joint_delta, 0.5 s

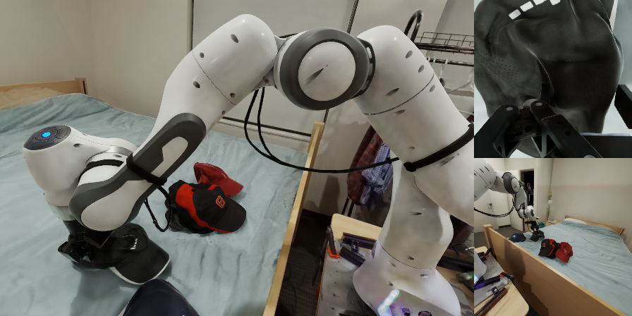R joints 21 48 2 -86 -24 135 31, 679 242 79, 15 -22 -96, -16 96 -24, 61. Camera 199 529 570, 35 -84 -41, -90 -42 9

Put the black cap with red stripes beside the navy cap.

R502520500523501497512526
